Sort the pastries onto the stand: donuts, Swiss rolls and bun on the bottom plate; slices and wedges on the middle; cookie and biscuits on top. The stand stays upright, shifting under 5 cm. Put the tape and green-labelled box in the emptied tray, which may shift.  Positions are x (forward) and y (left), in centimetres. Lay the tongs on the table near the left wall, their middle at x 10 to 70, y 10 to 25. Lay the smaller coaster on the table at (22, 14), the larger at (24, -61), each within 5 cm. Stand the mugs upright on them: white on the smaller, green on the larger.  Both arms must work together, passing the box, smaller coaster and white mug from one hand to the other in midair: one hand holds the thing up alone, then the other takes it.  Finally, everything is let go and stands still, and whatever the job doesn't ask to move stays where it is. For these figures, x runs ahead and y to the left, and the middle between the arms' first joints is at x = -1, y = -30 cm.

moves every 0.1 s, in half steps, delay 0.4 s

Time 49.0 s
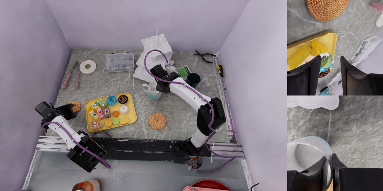C562 R527712373515583553595503468009 L402717346494582556472444578034

R453472481511506487493 L553458551473518492500
R467474482509504489493 L555464547470516494500
R485474487509504489493 L561468545468516496500
R506474492507506488493 L564474540470514498506
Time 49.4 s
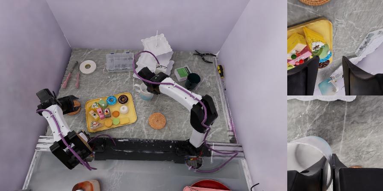C562 R515710371517581556594504466009 L408712353505587548478454586040

R512476495507506488493 L566480536470514502506
R516478497505504488493 L570482532470514504505
R520478497505504488493 L549486519476508503500
R518478497505504488493 L551490515478508505500
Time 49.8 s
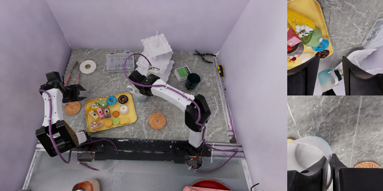C562 R507710368516580558594505467009 L417707364513592536489465593042

R518478497505504488493 L555492509478508507500
R516482497505502490493 L569490516477512509500
R514488497504502492493 L559492513480510509500
R512496495500500494493 L556498505481508511500
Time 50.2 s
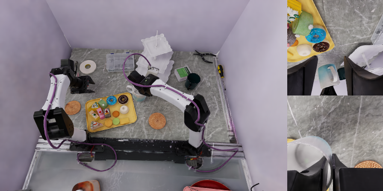C562 R507709368517580558594504467009 L428706371515595526498474597046

R508498498 L558500499481508513500
R502496500 L570498502481512515500
R498496500 L558498499483510511500
R498496502 L556502493483508513500
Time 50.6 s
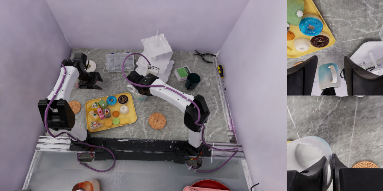C562 R509707368521578560594501466009 L439706375514597518507481598046

L555504487483508515500
L568504490483510519500
L559504487485510515500
L549506483487508515500
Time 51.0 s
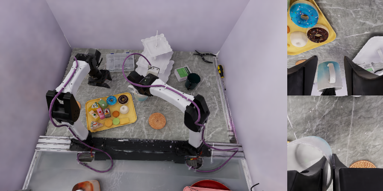C562 R509707368522578559594500466009 L451707378511599512516486598046

L533504482489506515500
L529500484491506515500
L531500484493508512500
L525500481491506511500
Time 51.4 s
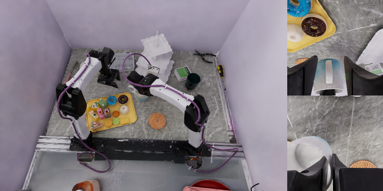C562 R509707368522578559594500466009 L464709379507599507524491597046

L511498481493504510500
L505496486493502510500
L505496484495502510500
L507496486494502508500
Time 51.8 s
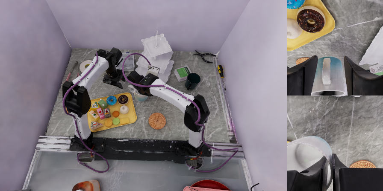C562 R509707368522578559594500466009 L470710378505600506529493596046

L507498484494504508500
L507498486494504508500
L503498486494504508500
L499496486494502508500
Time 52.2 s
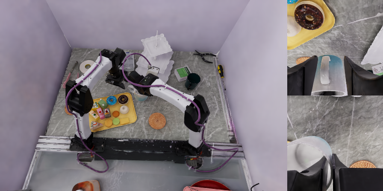C562 R509707368521578559594500466009 L473710378504600505530494595046

L493494486494500508500
L489492489494500508500
L489492489494500508500
L489494487494500508500
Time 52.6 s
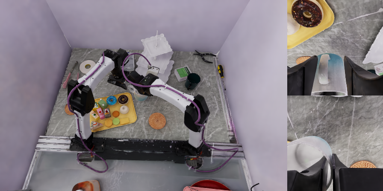C562 R509707368521577560594500466009 L475711378503600505533494594046

L489496487494500506500
L491498486494500506500
L496498492
hold
